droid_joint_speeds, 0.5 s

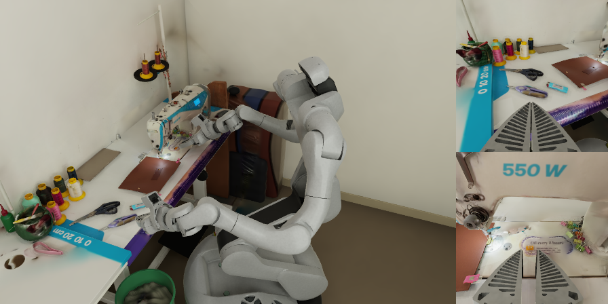R joints -101 -8 25 -143 47 -58 -41, 286 -477 41, 68 -43 -59, -53 -85 0, 26. L joints 55 32 11 -108 -10 51 -48, 477 87 95, 52 -64 -56, -78 -63 0, 0. Base. Camera 307 1094 1057, -13 -81 -56, -99 16 0

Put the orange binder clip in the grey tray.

[0.09, -0.07, -0.02, 0.19, -0.04, 0.07, 0.07, 0.78, 0.00, 0.00, 0.00, 0.00, 0.00, 0.00, 0.00, 1.00, 0.000, 0.000, 0.000]
